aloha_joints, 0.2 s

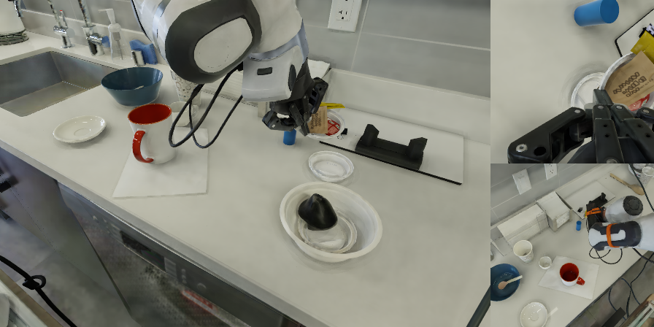R joints -46 11 19 -139 4 177 90, 541 -272 103, 44 -15 -89, 75 -48 45, 2. Camera 84 -421 396, 66 41 -63, 52 -85 0
[-0.801, 0.196, 0.326, -2.431, 0.066, 3.096, 1.570, 0.02]

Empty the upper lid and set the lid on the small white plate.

[-0.905, -0.013, 0.568, -2.521, 0.444, 2.959, 1.196, 0.00]
